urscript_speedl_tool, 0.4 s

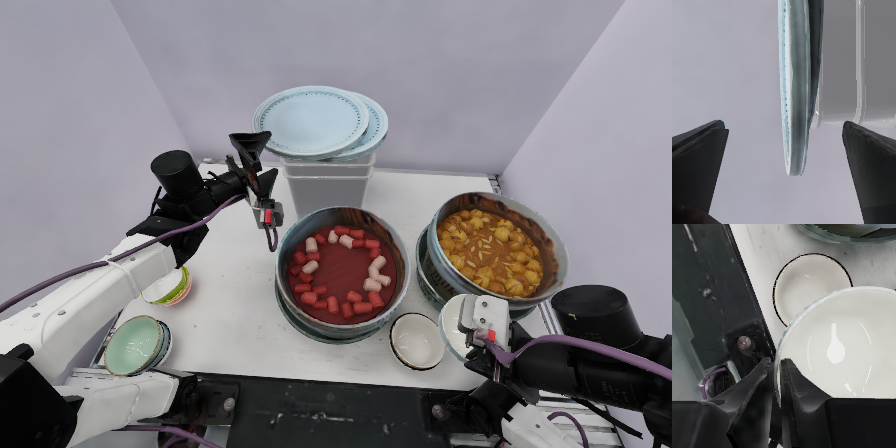R 213 458 69, -58 77 27, 41 -2 91, 3. L -131 369 435, 78 4 62, 0 100 -5, 84. Camera 711, 1 81 58, 100 -1 0

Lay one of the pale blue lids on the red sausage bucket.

speedl(in_tool([-0.016, 0.001, 0.021, -0.01, 0.01, 0.00]), a=5) # right
rq_move(255) # right
speedl(in_tool([-0.015, 0.029, 0.026, 0.00, 0.00, 0.00]), a=5) # left
rq_move(1) # left
